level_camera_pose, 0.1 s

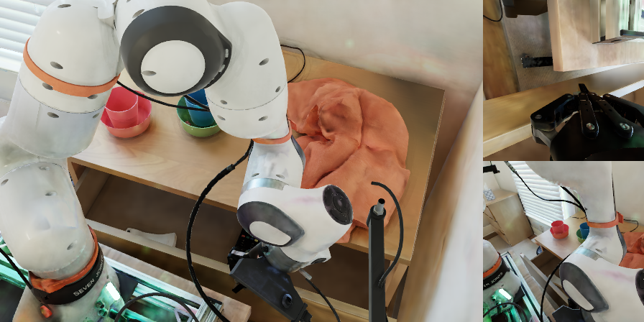R -6 1112 510, -47 88 -1, -79 -41 46, 0. Camera 1059, 0 80 59, 100 0 0
R498778378453588499421459546000

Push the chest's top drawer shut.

R502779385463592514421461547000
